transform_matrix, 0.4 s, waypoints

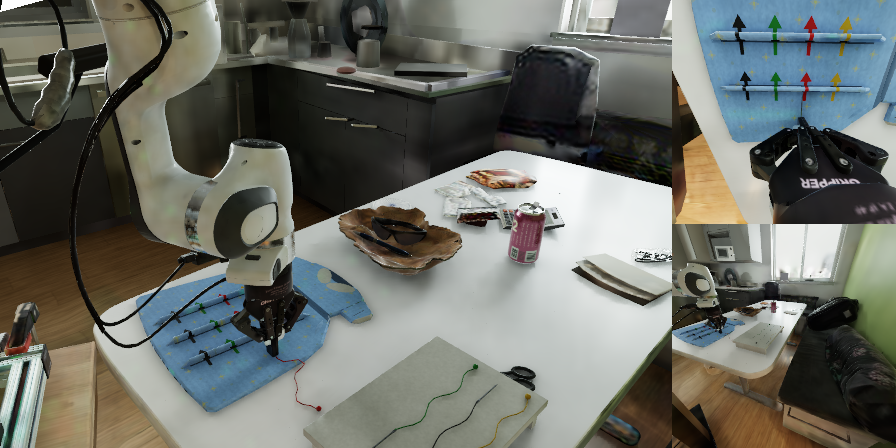R 417 151 24, 0 0 -100, 97 26 0, 1. Camera 277 -510 572, 32 84 -44, 93 -36 0
matrix: -0.255 0.967 -0.003 0.417 0.967 0.255 0.000 0.151 0.000 -0.003 -1.000 0.024; gripper: 0.001

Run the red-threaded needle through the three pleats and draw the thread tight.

matrix: -0.254 0.967 -0.004 0.421 0.967 0.254 0.004 0.153 0.004 -0.003 -1.000 0.021; gripper: 0.000
